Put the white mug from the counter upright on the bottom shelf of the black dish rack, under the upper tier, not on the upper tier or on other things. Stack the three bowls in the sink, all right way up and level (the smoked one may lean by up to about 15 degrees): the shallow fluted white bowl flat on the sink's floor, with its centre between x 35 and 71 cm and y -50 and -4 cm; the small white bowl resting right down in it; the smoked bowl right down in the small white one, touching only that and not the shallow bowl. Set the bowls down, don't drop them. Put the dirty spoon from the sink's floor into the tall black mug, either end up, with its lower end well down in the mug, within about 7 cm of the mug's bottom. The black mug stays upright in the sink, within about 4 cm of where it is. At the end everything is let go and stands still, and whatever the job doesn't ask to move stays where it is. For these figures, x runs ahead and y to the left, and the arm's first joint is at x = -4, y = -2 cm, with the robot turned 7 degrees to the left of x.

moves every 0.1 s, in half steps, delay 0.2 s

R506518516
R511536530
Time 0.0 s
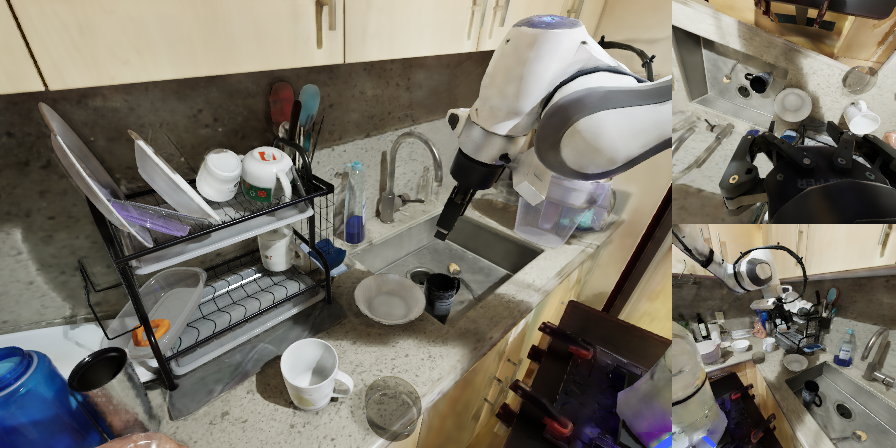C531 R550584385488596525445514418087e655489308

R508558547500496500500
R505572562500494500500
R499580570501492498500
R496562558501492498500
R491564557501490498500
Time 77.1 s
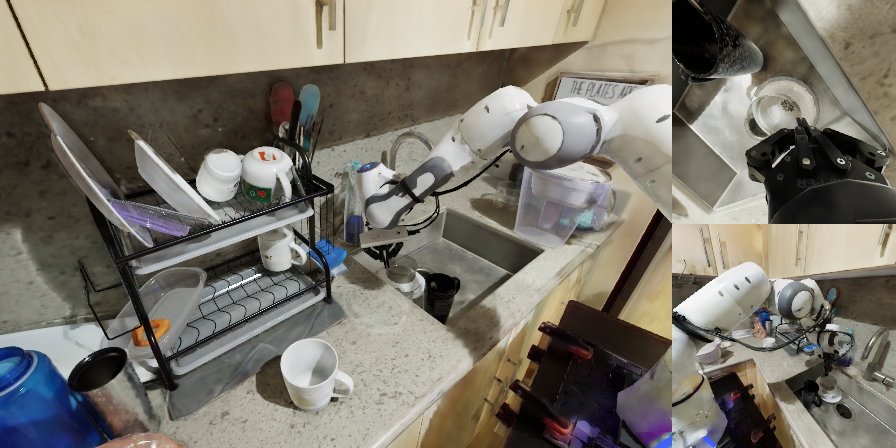C531 R537667461521598500402521504005e593539388

hold
hold
hold
hold
hold
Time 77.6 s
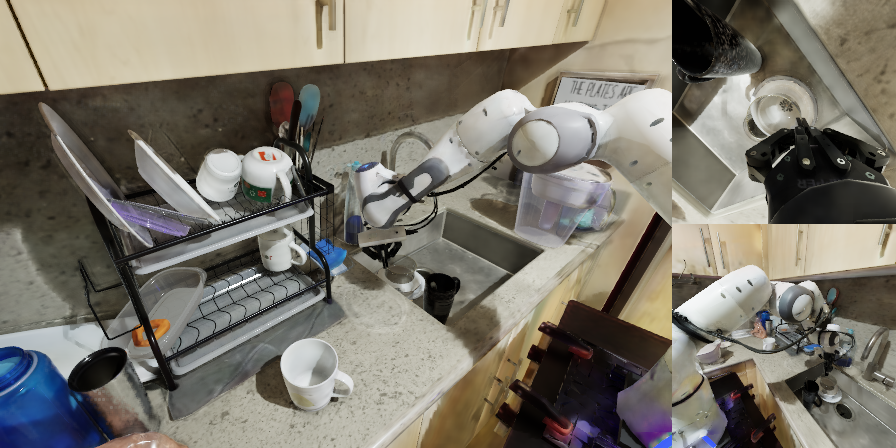C531 R536668461521598499402521505005e593540388

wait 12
R500518500
R499538502
R499556502
R495572504
R490572507
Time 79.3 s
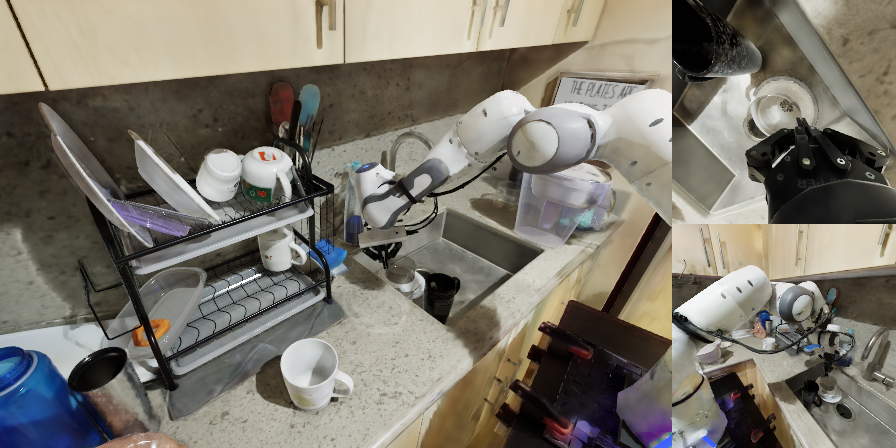C531 R537669461522598498402522504005e593541388

R485568514
R483556517505500503495
R482544519505500503495
R483532517505500503495
R483522517505500503495
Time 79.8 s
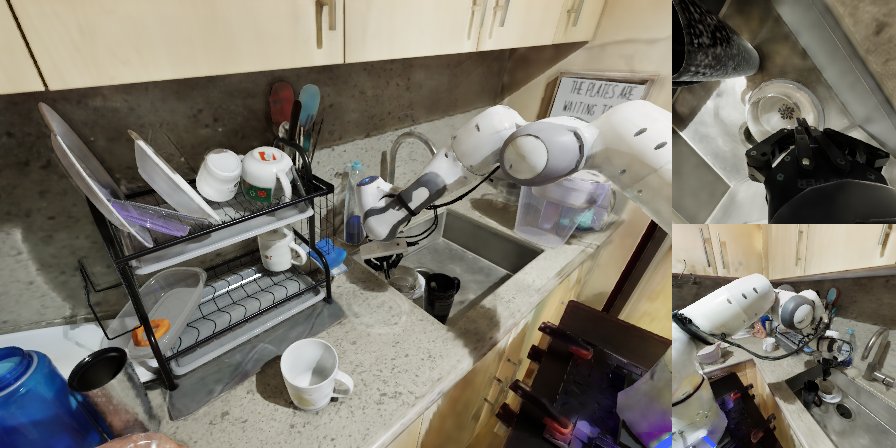C531 R538679459522597497403523504005e592547390

R482518514505500503515
R482516514505500503515
R484516513505500503514
R485516514505500503505
R487516511
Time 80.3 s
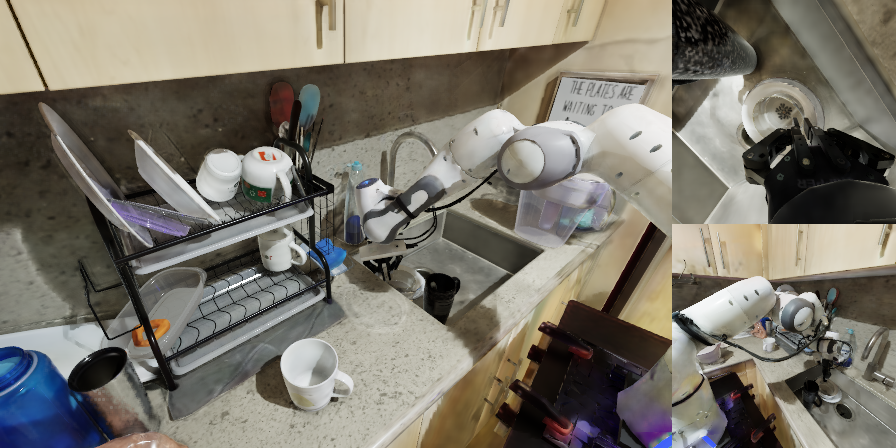C531 R538680460522597497403522504017e591549390

R490514507
R492508504
R496504502
hold
hold
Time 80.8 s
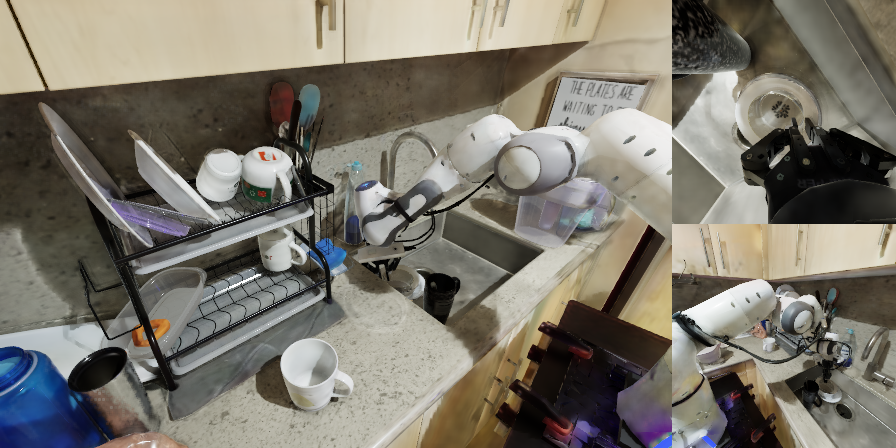C531 R536682461521598499402521504020e590551390

hold
R494474498
R484452498
R480418498503498500500
R482388494504496498500
R489356477512488496500
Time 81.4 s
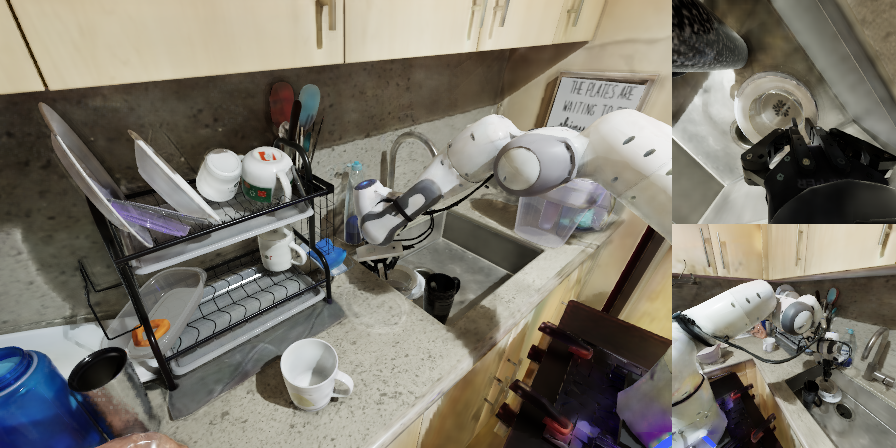C531 R534681463520598500402520504020e590550389

R499336463522482496500
R515334430528476495500
R530378433523482495500
R542388410522482496500
R547402389524480497500
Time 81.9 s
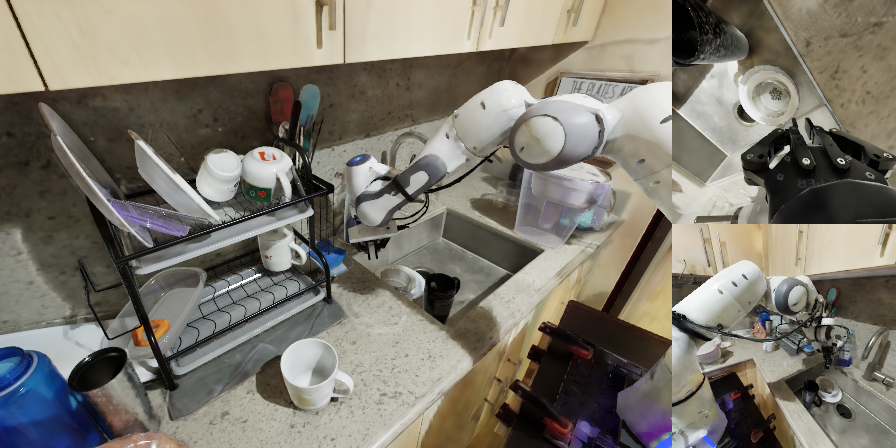C531 R525658462516598513401516498020e590534382

R549404365527478500500
R546426383518484498500
R545438385513488499500
R542448395513488499500
R539454397514488500500
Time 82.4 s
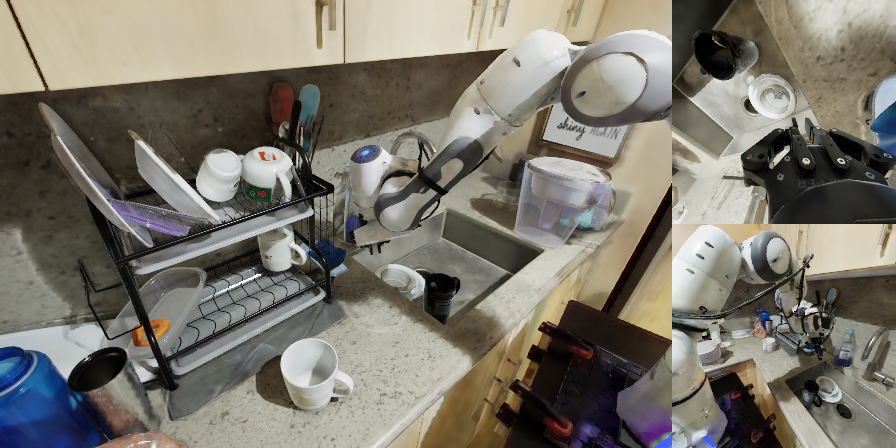C531 R525641445512595529402516490020e594513367

R535464412510488500500
R530464406510490500500
R524464404512488501500
R519462398514488500500
R521468412512490501500
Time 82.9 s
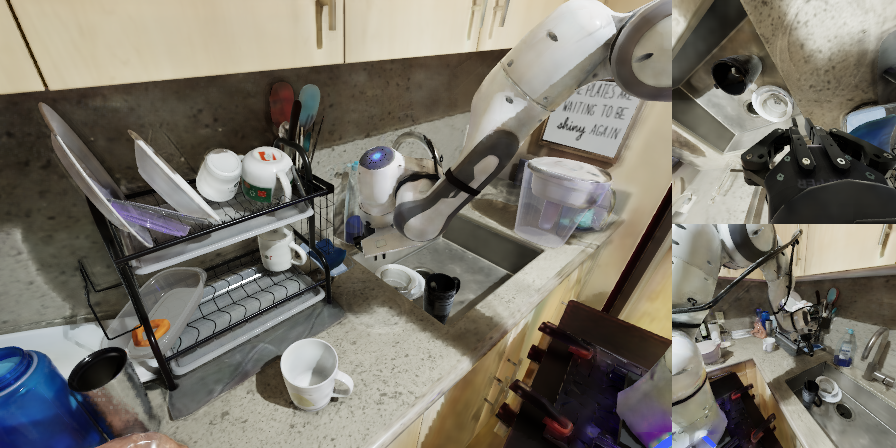C531 R526636430509593535402515486020e598503358

R516466411512490501505
R513466413512488501505
R507464407513488502500
R510470421512490501500
R506468419512490501500
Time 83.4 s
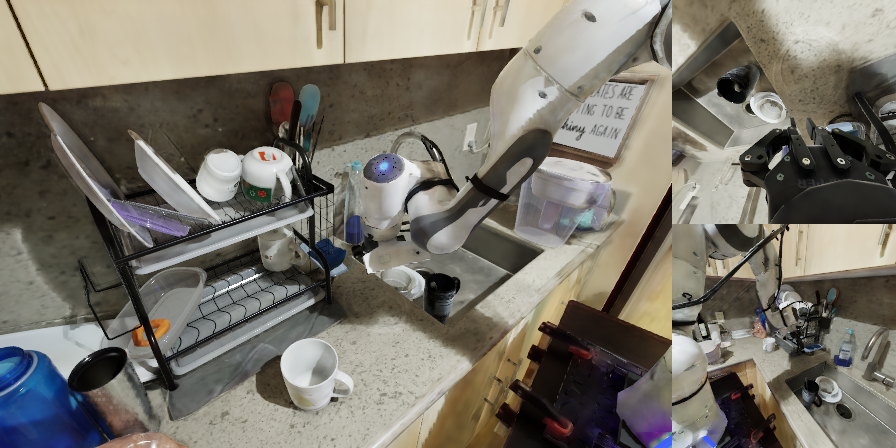C531 R523631415505591541403514482025e601498350

R502466418513488499500
R498464413516488499500
R503468426514490498500
R502466428516490499500
R498464427516490499500
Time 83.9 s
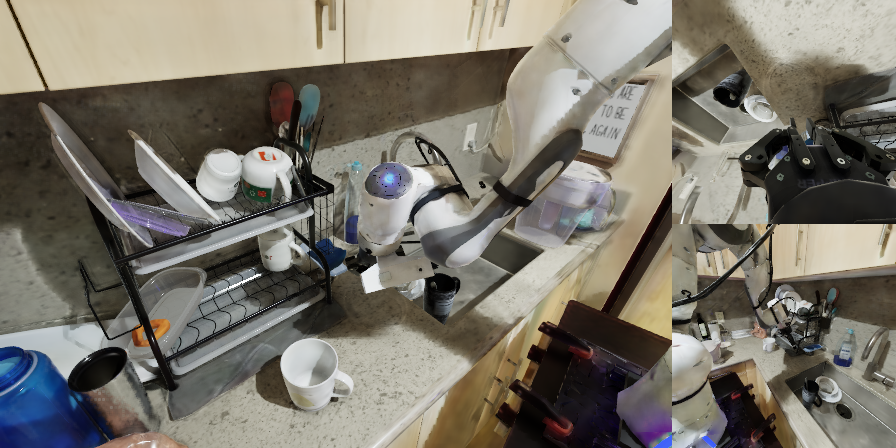C531 R517627401500589546403512477025e603495343

R493462424518490498500
R499466436517492497500
R495468435518490498500
R489468436520490499500
R483466431520490499500
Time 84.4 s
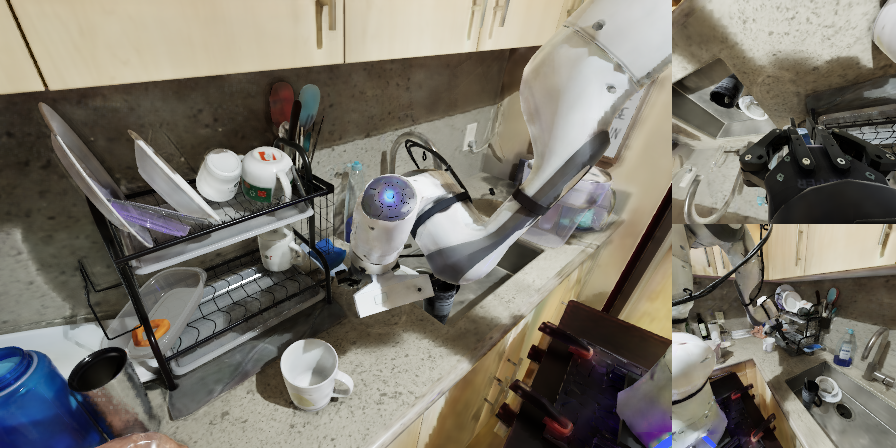C531 R511623388496586550404511474025e604494339

R488468445518490498500
R481468444520490499506
R475468445522490501506
R467468440523490502500
R473472451520490502500
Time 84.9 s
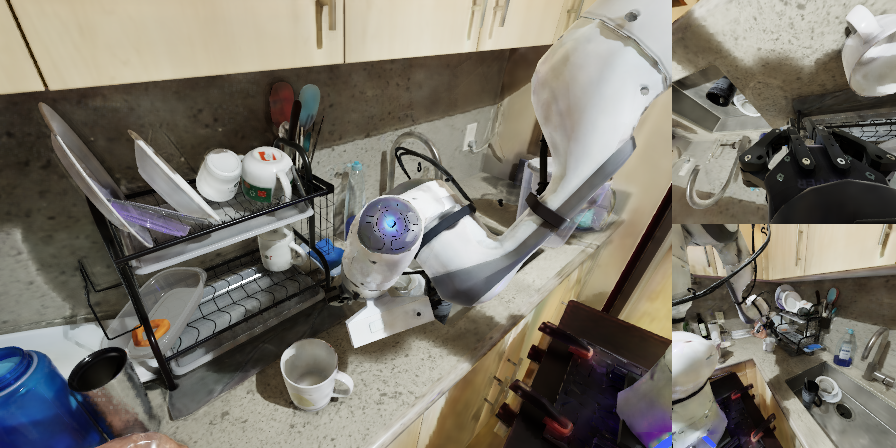C531 R505620375492583555405511470029e604493334

R468478448522490503500
R465484446522490503500
R458488438525488503500
R465492448522490503500
R463496445522490503500
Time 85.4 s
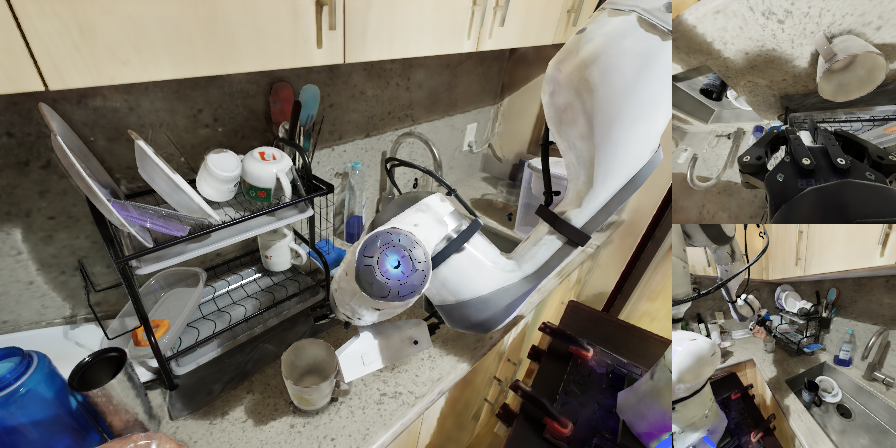C531 R498616363487578562407511466031e602494330

R462500443524490505500
R456502434525488506500
R464502447523490506500
R463510445524488507500
R462514443527486510500
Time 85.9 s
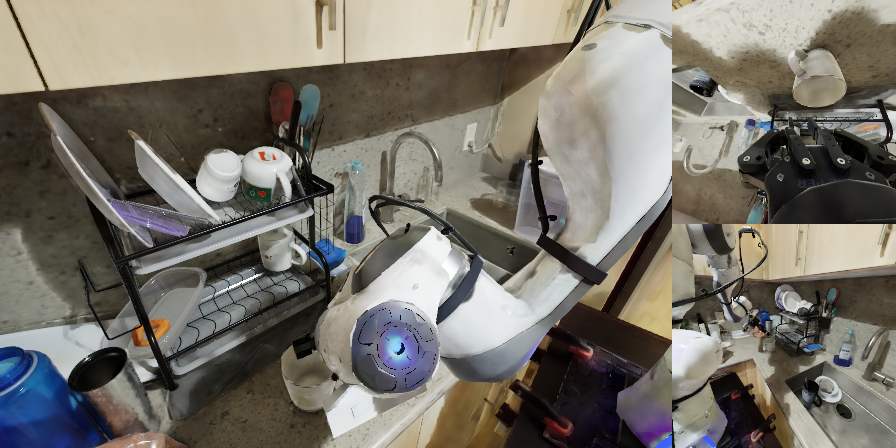C531 R491617348480570568408511462031e596497326

R460518439529486511500
R465518446525488510500
R465522456525486510500
R468522470526486511500
R471520479525486513500
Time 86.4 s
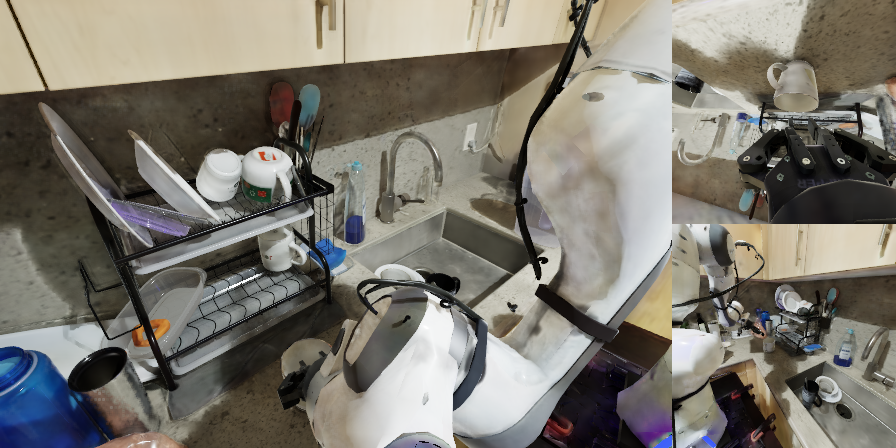C531 R486621337472562574410511457031e589502321

R474518481524488512500
R476512485520488509500
R478506489516490509500
R481502499516490509500
R481500506516490509500
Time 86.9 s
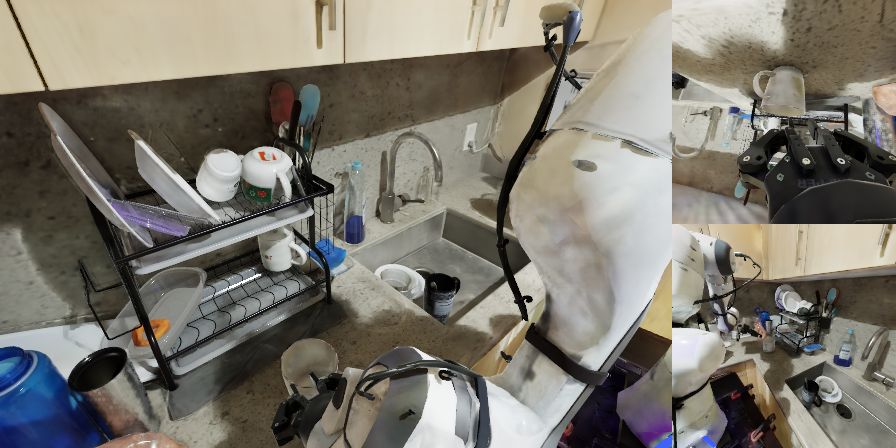C531 R482626332465553577413511453031e583508318

R483500510517490510500
R483502510517488510500
R484500508516490509500
R489496505513492506500
R490490503511494505500
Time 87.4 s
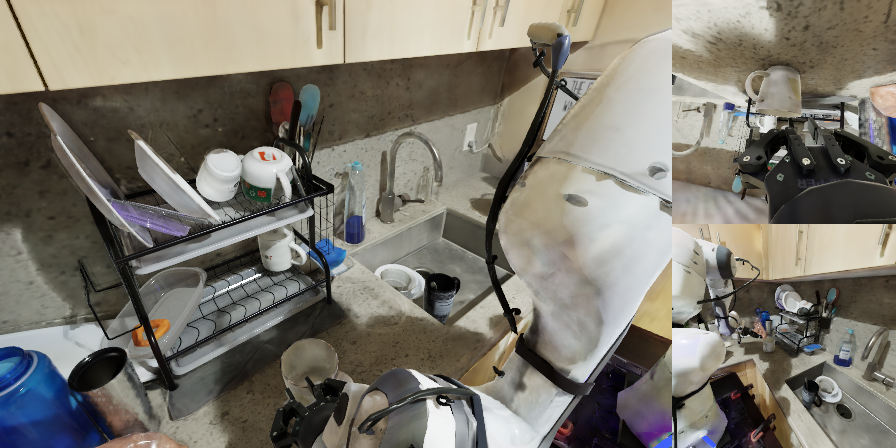C531 R480629332459546579414510450031e580510316

R492486501509494504500
R492484501509494504500
R493484503507494505500
R497488500505496503500
R500494500
